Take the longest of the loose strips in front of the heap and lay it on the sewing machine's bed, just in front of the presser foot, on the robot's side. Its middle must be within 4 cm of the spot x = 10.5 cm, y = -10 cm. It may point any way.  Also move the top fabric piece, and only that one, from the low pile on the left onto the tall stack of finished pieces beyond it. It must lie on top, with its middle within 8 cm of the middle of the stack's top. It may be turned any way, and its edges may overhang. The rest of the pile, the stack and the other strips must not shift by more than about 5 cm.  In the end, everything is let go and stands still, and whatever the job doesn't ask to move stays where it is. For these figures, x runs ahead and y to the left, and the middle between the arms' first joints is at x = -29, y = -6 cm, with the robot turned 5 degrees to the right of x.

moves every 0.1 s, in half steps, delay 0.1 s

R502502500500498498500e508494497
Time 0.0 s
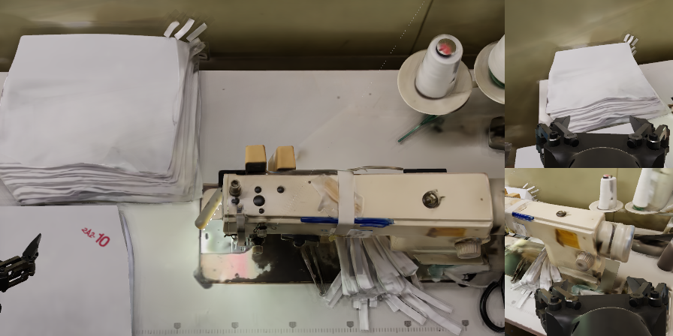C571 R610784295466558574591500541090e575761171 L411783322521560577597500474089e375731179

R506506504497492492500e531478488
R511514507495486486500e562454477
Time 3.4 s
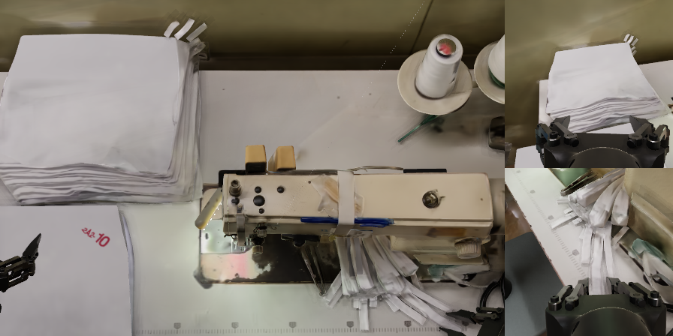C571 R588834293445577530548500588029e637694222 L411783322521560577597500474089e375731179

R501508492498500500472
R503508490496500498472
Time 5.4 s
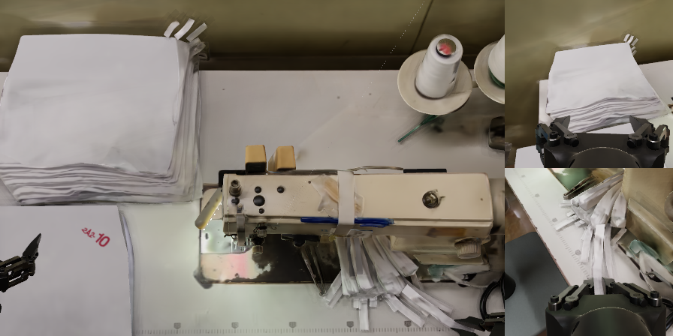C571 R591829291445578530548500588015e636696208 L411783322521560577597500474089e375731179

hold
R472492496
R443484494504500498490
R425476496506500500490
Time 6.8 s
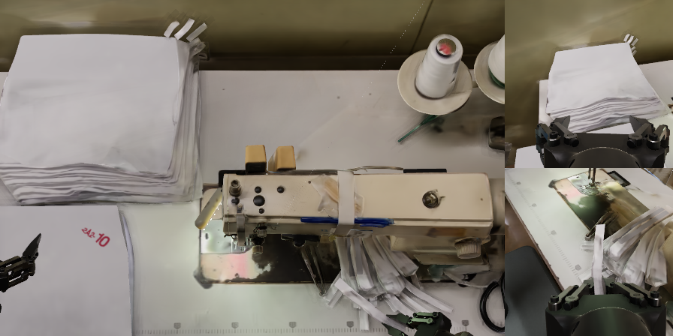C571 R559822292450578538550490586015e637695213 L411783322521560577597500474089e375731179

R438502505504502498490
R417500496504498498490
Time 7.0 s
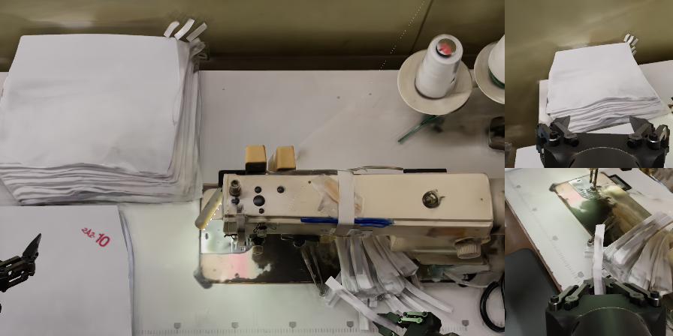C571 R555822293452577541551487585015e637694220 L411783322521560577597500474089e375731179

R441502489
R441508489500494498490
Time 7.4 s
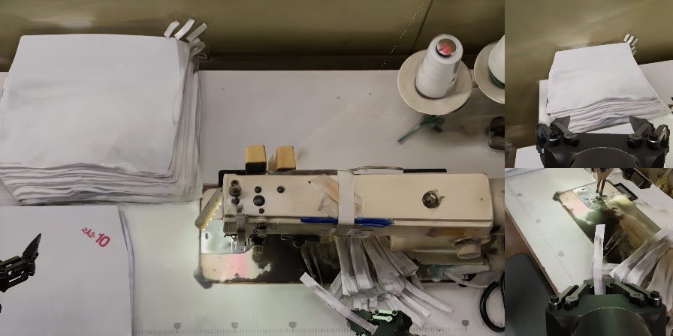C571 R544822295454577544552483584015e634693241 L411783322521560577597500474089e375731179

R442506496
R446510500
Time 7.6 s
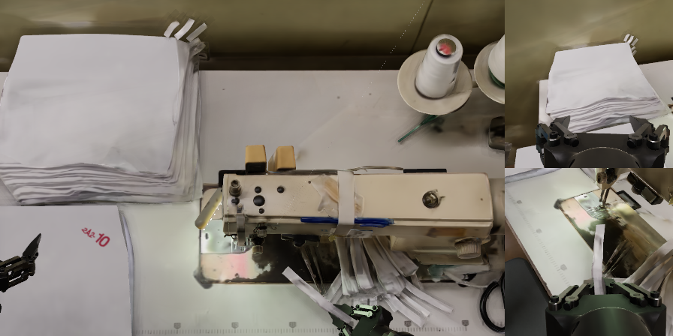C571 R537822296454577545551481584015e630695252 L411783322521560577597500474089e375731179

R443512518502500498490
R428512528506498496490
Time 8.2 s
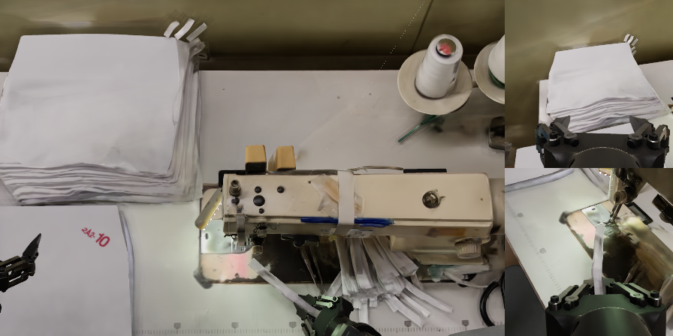C571 R523825302456576547551478583015e619703270 L411783322521560577597500474089e375731179

R453510520
R459514511
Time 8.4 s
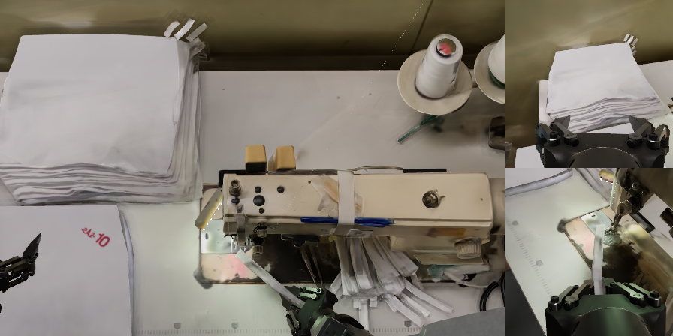C571 R517826305457576549551476583015e614706275 L411783322521560577597500474089e375731179

R467520515
R469518516502500498490
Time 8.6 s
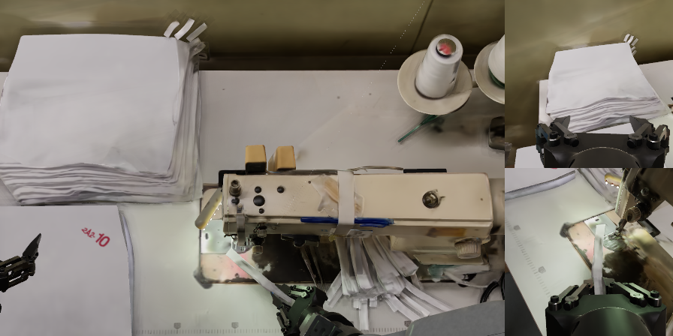C571 R513827307457576548551476583015e611708278 L411783322521560577597500474089e375731179

R475516512
R482510505
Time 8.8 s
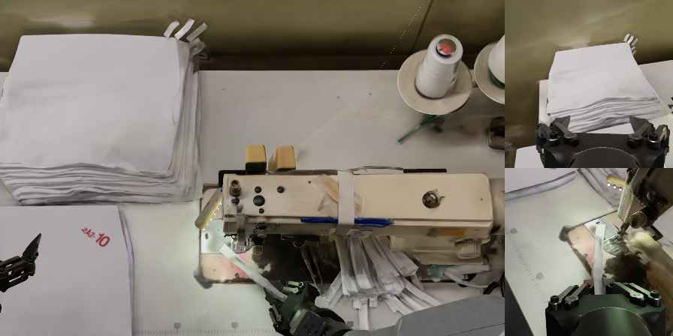C571 R511829308457576549551475583015e608710280 L411783322521560577597500474089e375731179

R488512505
R492514505
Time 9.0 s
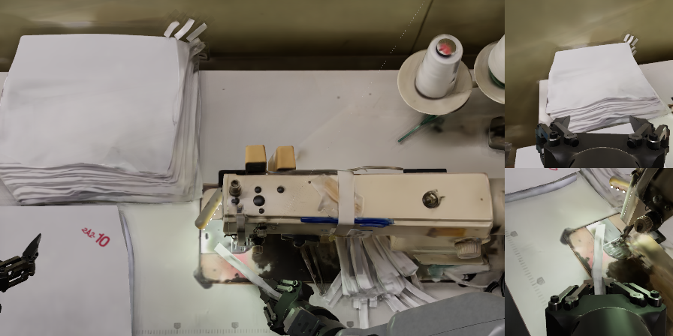C571 R509829309457576549550475583015e607711281 L411783322521560577597500474089e375731179

R492514505
R494512504
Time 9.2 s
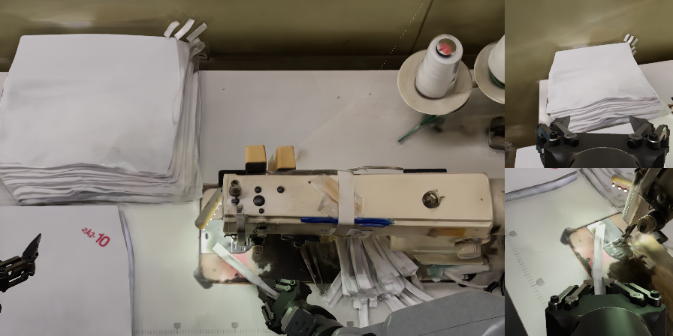C571 R508831310457576549550475583015e606712282 L411783322521560577597500474089e375731179

R494510504
R494510502
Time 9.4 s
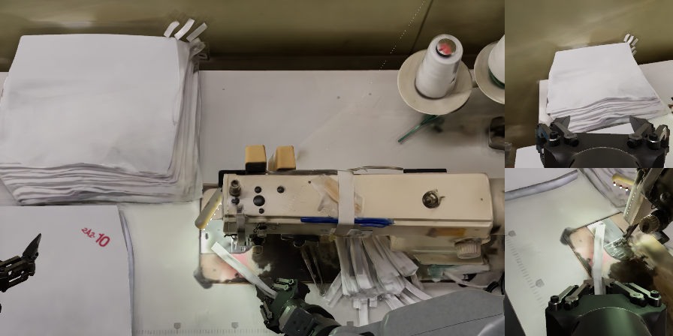C571 R508832310458576549550475583015e605713282 L411783322521560577597500474089e375731179

R492510503
R494510502
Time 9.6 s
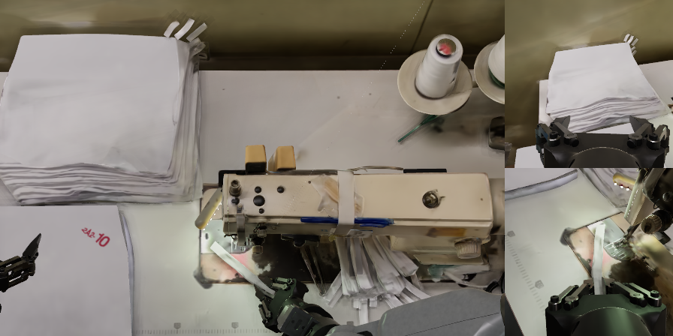C571 R507832310457576549550475583015e604714283 L411783322521560577597500474089e375731179

R498506502
hold
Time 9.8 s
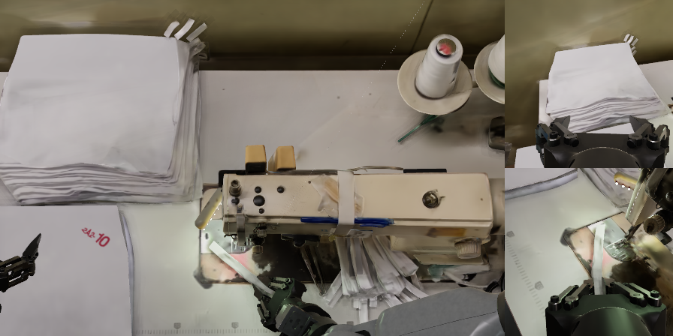C571 R506833311457576549550475583015e603714283 L411783322521560577597500474089e375731179

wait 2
R500502498500500500515
R500502498500500500515
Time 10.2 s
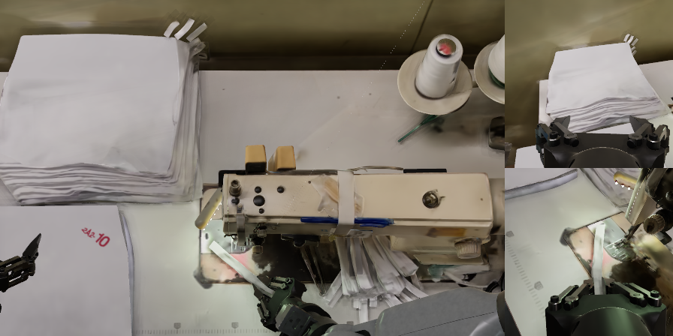C571 R506833311457576549550475583016e603714283 L411783322521560577597500474089e375731179

R500502500500500500512
hold
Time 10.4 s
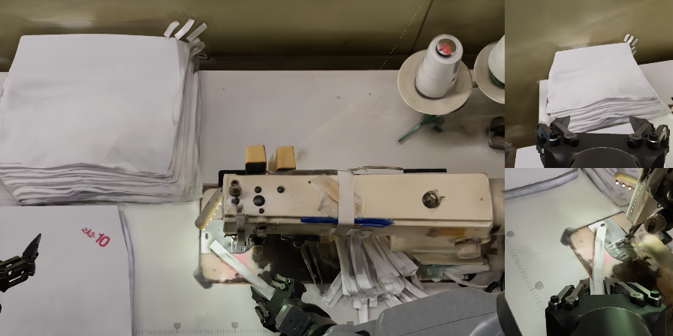C571 R506833311457576549550475583027e603714283 L411783322521560577597500474089e375731179

hold
hold
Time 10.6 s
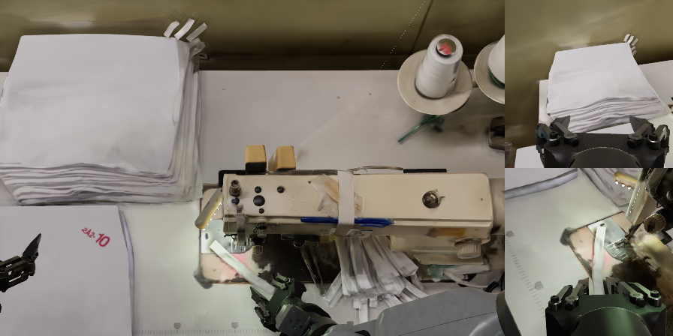C571 R506833311457576549550475583028e603714283 L411783322521560577597500474089e375731179

hold
R506482494
R513464489
R523448480500500500505
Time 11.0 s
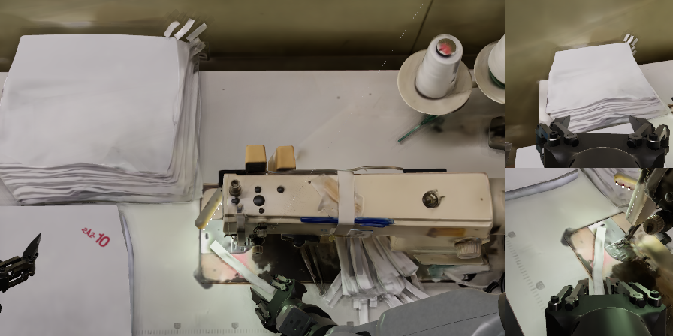C571 R507831310457576549550475583028e605713283 L411783322521560577597500474089e375731179

R528440476502500500505
R534432467502500500512
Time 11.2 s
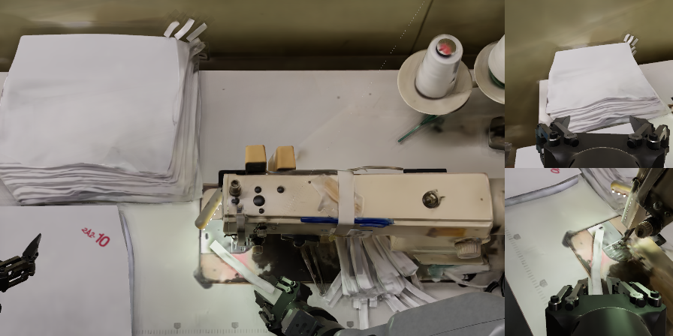C571 R509826308457576549550475583031e608710280 L411783322521560577597500474089e375731179

R535428463500502500510
R537426461500502500515
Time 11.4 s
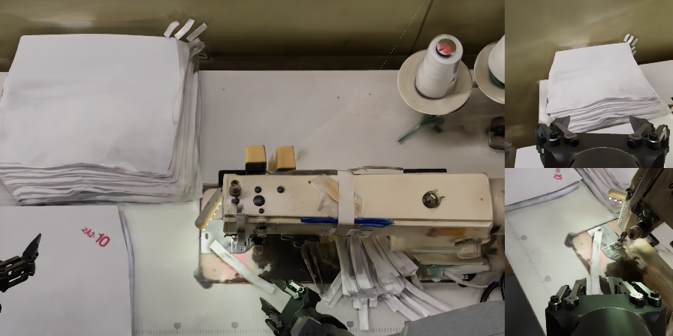C571 R512820304457576549550475583038e613706277 L411783322521560577597500474089e375731179

R537424461500500502510
R524454478500502500506
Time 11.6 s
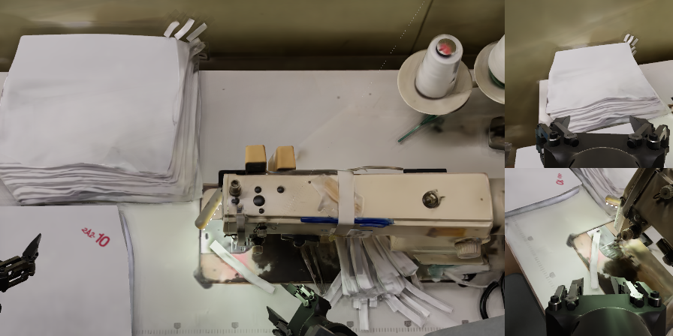C571 R515812300457576549550475583046e618701271 L411783322521560577597500474089e375731179

R514482497
hold
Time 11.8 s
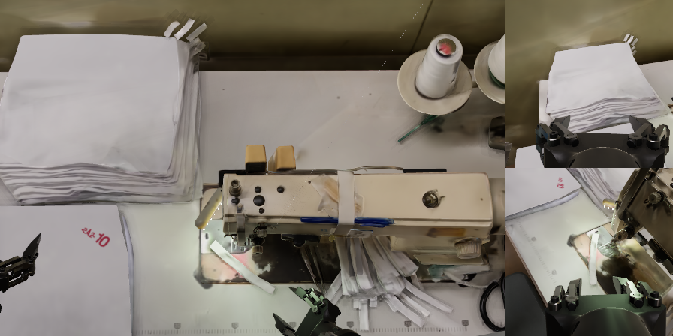C571 R517809298457576549551475583050e621699267 L411783322521560577597500474089e375731179

hold
hold
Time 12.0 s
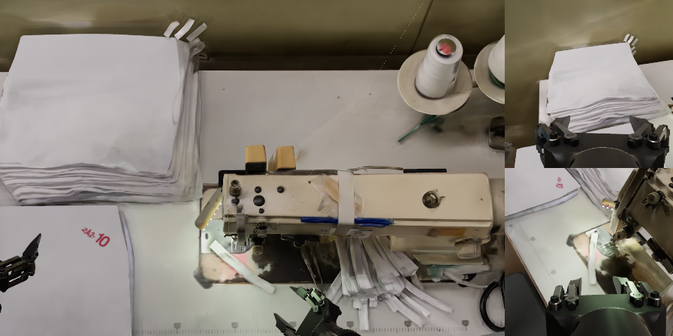C571 R518808298458576549551475582050e622699267 L411783322521560577597500474089e374730179

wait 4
L496512506499512510494
L493526513495526518494
L487534515496530522490e435416565
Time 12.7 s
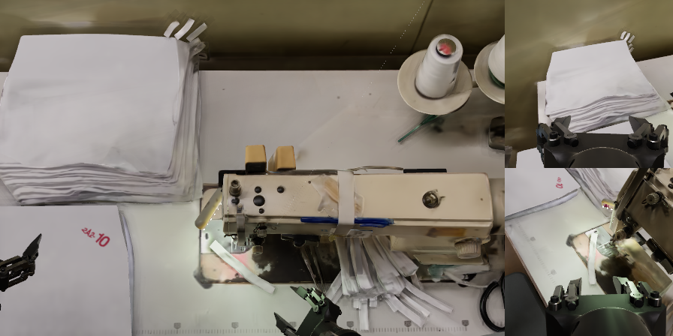C571 R518808298458576549551475582050e622698267 L411784323523562575595504468086e372727182

L485534515496528522493e439412571
L489538511494528523490
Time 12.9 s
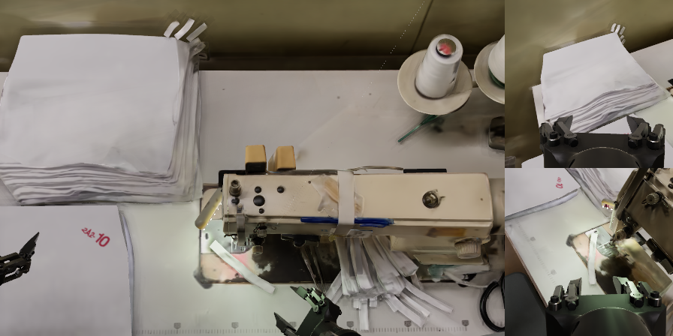C571 R518808298458576549551475582050e622698267 L410788325526565571588513455079e364718190

L487538511494530525493
L487536513494530525490
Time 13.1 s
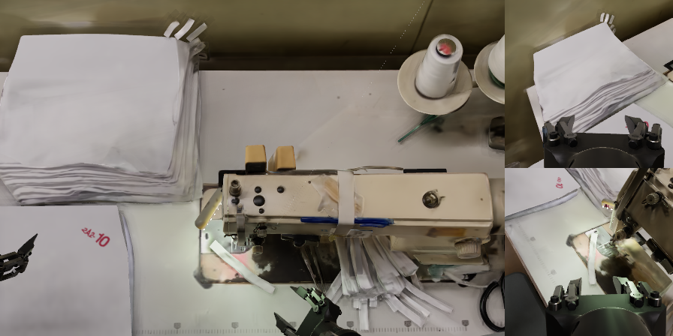C571 R518808298458576549551475582050e622698267 L409791326528568568583518448075e361712196

L487532515496530522493
L487532515496530522489
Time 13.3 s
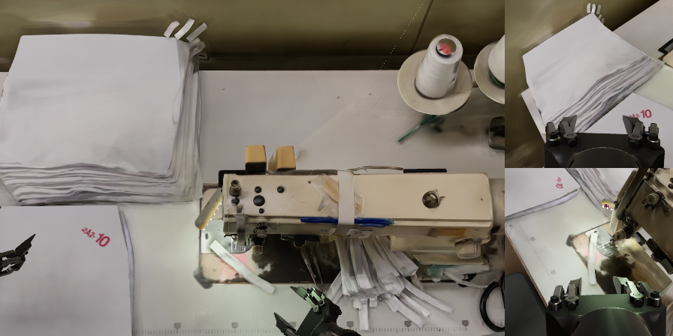C571 R518808298458576549551475582050e622698267 L408794327529572563575524438069e358705204

L485534515494528523492e490372629
L483534513494528525489
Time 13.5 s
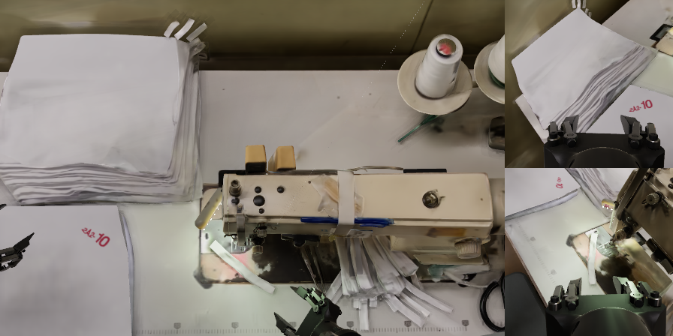C571 R518808298458576549551475582050e622698267 L408797329530575559566528430063e356695215

L485540509494530525493
L487538509494530523490
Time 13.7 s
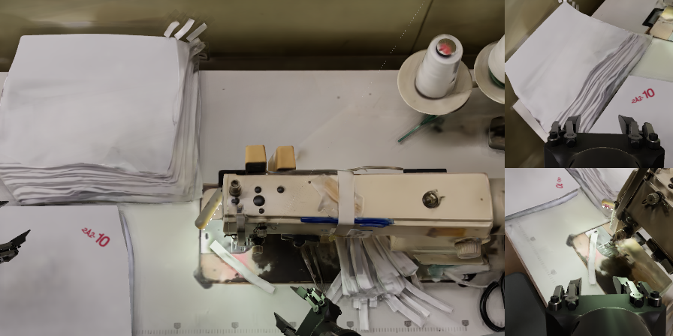C571 R518808298458576549551475582050e622698267 L406800331530579554556532423057e357683228

L485534515496530524493
L487532517496530522489
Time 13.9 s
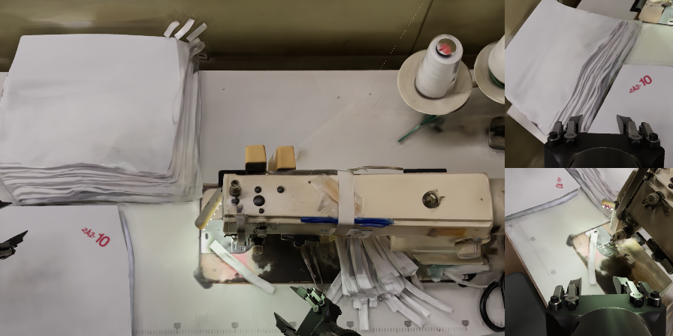C571 R518808298458576549551475582050e622698267 L405804332528582550544535417051e359678238

L489532515496530522493
L487532517496530522490
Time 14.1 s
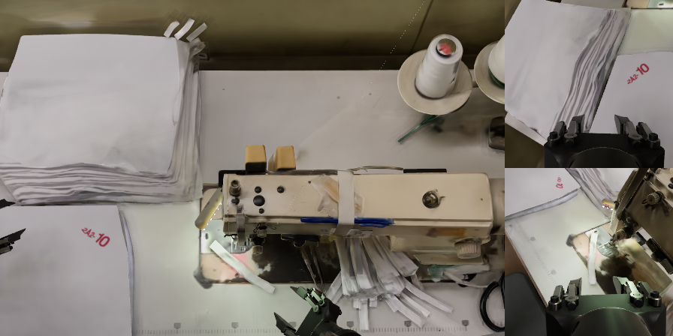C571 R518808298458576549551475582050e622698267 L404807333527585545531537412045e362676246

L489532515496530522493
L489532517496528522489
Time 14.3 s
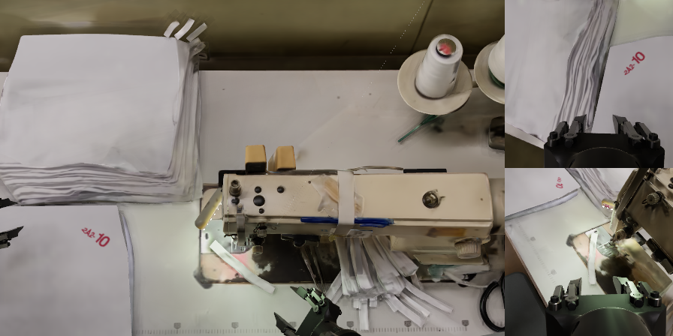C571 R518808298458576549551475582050e622698267 L403810335524588541518537409040e365674253

L493534517495524518492
L497522510497516510495
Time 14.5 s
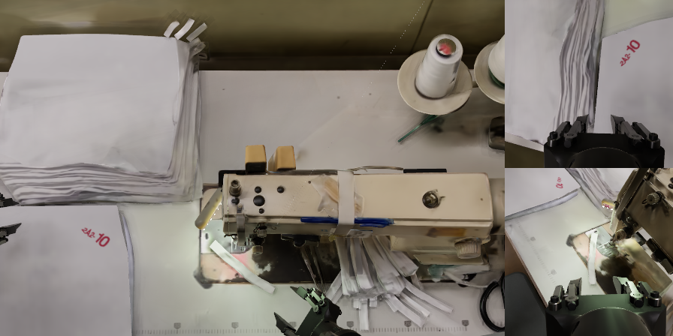C571 R518808298458576549551475582050e622698267 L402813336521590537506537407033e369673259

L499518508498506504495
L503520508
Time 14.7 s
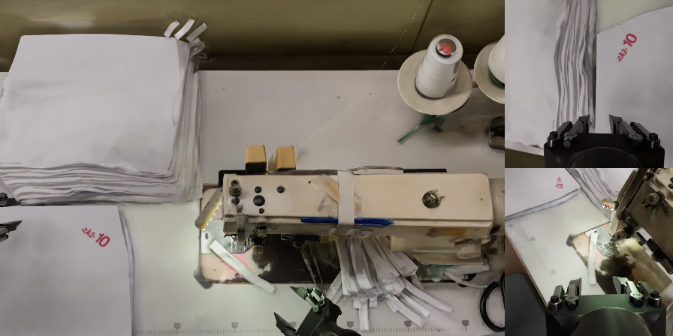C571 R518808298458576549551475582050e622698267 L402816337520591536501536407030e371674263

L507518508
L505516508
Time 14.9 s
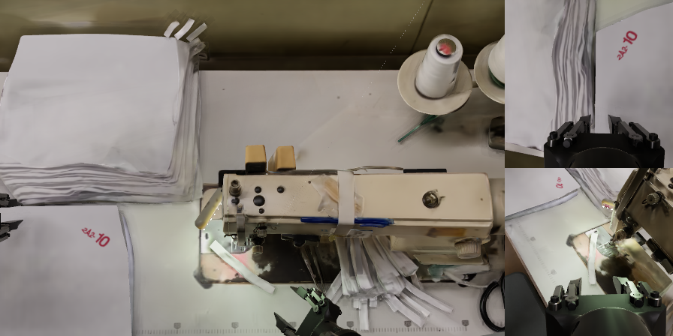C571 R518808298458576549551475582050e622698267 L402818338519592535501536407027e372675265

L505514508
L505512508500502500500
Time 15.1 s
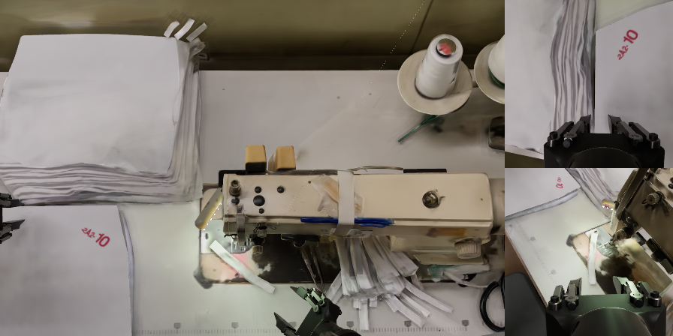C571 R518808298458576549551475582050e622698267 L402819339519592535501536407027e373676266

L507512508
L505510508
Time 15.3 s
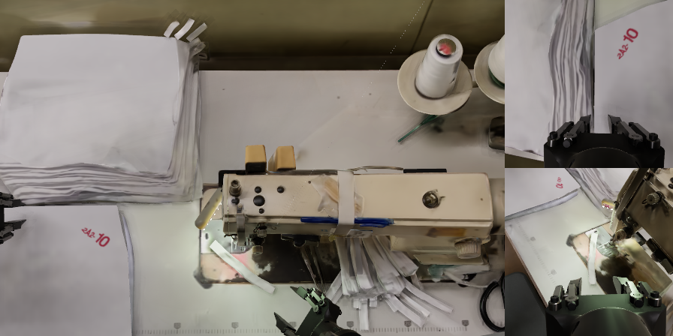C571 R518808298458576549551475582050e622698267 L402821339519592535500536407027e373677267

L502506504
L502502504
